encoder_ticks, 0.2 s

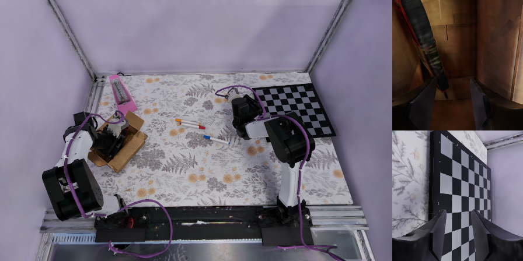R joints 22 117 57 32 45 -44, 477 -256 82, 85 -41 -32, 6 -53 85, 34. L joints 20 80 49 -44 28 55, 261 350 79, 38 -36 -85, -63 -78 5, 41. Camera -169 14 958, 51 1 -86, 0 -100 -1
2303,3378,2697,2417,2562,1552,34,2277,2961,2609,1544,2363,2672,41

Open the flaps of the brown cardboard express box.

2303,3378,2697,2417,2562,1552,34,2281,2977,2597,1566,2344,2662,49
